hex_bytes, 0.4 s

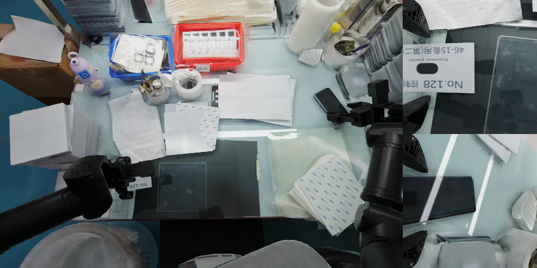R 538 837 362, -17 82 54, 94 -3 34, 92. L -285 855 79, 0 100 0, 15 0 -99, 92. Camera 849, -2 96 29, 100 2 0

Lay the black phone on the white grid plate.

7DF7F9837800800800000800800800800800800011
